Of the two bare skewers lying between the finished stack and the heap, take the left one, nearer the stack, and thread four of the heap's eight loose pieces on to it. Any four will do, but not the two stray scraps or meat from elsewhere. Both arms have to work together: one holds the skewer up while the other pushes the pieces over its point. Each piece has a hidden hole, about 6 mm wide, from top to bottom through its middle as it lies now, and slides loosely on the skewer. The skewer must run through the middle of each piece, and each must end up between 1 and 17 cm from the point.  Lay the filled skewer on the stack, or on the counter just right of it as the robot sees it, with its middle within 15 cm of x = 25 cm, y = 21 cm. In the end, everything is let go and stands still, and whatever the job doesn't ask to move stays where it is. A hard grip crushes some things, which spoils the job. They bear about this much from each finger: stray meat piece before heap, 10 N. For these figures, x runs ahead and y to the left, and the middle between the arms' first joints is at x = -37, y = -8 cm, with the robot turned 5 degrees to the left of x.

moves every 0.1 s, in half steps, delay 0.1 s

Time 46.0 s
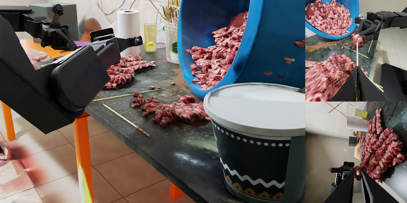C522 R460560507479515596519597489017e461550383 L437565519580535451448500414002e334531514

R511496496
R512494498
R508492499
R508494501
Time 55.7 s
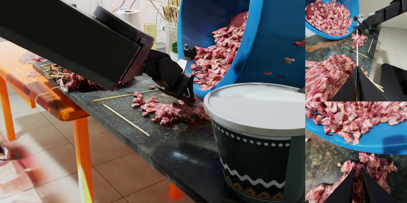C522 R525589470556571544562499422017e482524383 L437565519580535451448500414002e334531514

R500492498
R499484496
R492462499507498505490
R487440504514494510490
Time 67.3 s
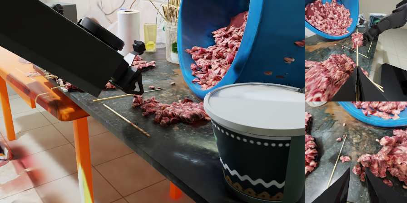C522 R488588482550572548563508423035e475530391 L437565519580535451448500414002e334531514

R504500509491502485500
R500498512492500489500
R500492512
R506486509
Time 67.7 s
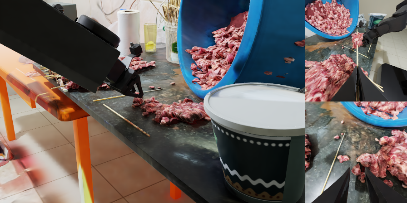C522 R488590482554572544562500422035e473530395 L437565519580535451448500414002e334531514

R506486509
R504486509
R504486509
R501488508
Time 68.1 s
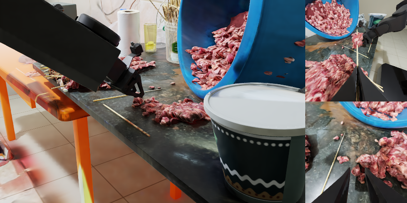C522 R489589482555571544562500422035e473529396 L437565519580535451448500414002e334531514

R499494504
hold
hold
R496510503
R494520503
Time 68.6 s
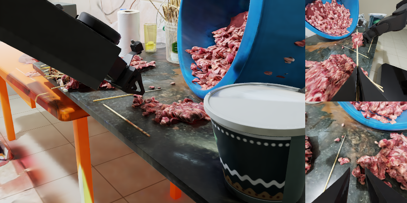C522 R489588483556571544562499422035e473529396 L437565519580535451448500414002e334531514

R496528499
R495530493
R494532489
R495530493
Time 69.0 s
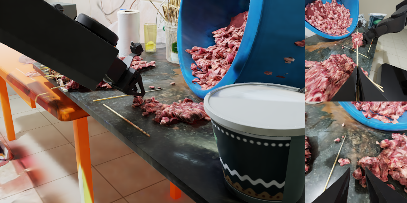C522 R490590484556570544563499422035e472530397 L437565519580535451448500414002e334531514

R495528495
R495526493
R494524491
R493522493
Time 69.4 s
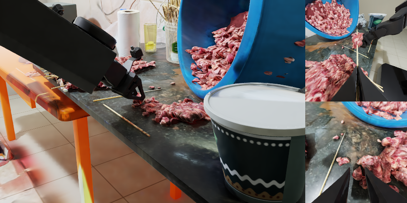C522 R490593484556570544563499422035e471531397 L437565519580535451448500414002e334531514

R493518495
R493516495
R493514495
R495514493
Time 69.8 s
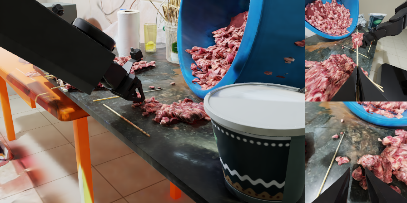C522 R489594484556570544563499422035e471532397 L437565519580535451448500414002e334531514

R495514493
R495514495
R497510494
R500504498
hold
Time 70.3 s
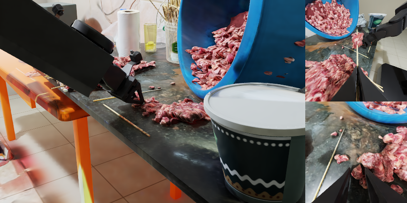C522 R489596483556571544563499422035e470532397 L437565519580535451448500414002e334531514

hold
R498500500500500500474
R500500498500500500474
R498500500500500500486
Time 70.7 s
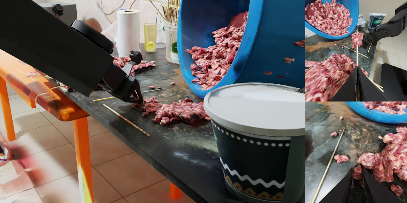C522 R489596483556570544562499422021e470532397 L437565519580535451448500414002e334531514

R498500500500500500492
R498500500500500500492
R498500500502500500492
R498494500
R500490498
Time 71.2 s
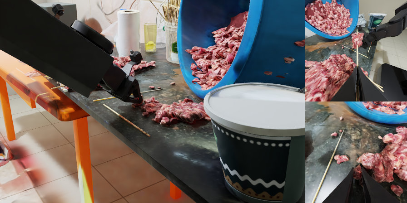C522 R489596483556570544562499422018e470533396 L437565519580535451448500414002e334531514

R501472496505498507490
R507456495512496512490
R515446491520494521490
R528444485523496524490
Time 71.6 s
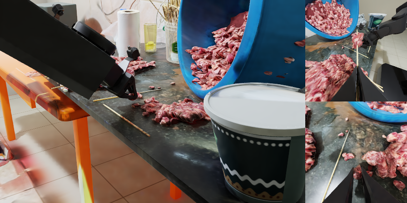C522 R485592484549572549565508424018e472533393 L437565519580535451448500414002e334531514

R530438488527496524490
R520438496529494525490
R513444496527494528490
R513450492525494528490
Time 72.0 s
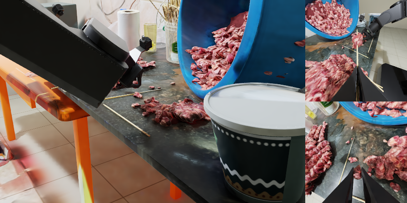C522 R487581484532569565564534431018e478532381 L437565519580535451448500414002e334531514

R512456490523494528490
R512458490523496526490
R513454496523496526490
R510456498523494528490
